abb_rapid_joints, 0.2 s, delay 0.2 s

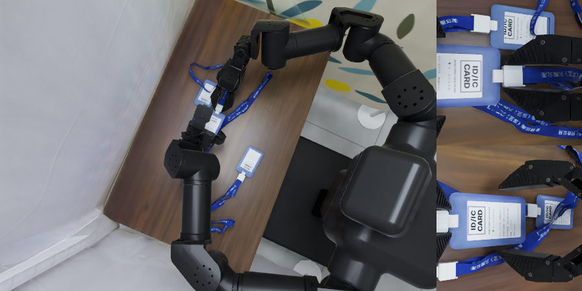R joints -39 -50 43 -103 -11 34 71, 470 -129 83, 1 58 -81, 100 1 1, 25. L joints -83 24 -92 -88 43 53 -42, 469 -38 71, -1 -38 -93, -100 -2 1, 81. Camera 364 99 1110, 5 -9 -99, -90 -43 0
T_ROB_R: MoveAbsJ [-39.1,-49.7,43.4,-102.6,-10.9,34.4,70.7], vmax, fine, tool0;
T_ROB_R: g_MoveTo 24.8;
T_ROB_L: MoveAbsJ [-83.4,24.3,-91.8,-87.9,43.0,53.2,-42.4], vmax, fine, tool0;
T_ROB_L: g_MoveTo 80.9;

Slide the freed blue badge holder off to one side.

T_ROB_R: g_MoveTo 0.0;
T_ROB_L: MoveAbsJ [-83.5,24.0,-91.9,-87.5,42.8,53.0,-42.7], vmax, fine, tool0;
T_ROB_L: g_MoveTo 25.1;
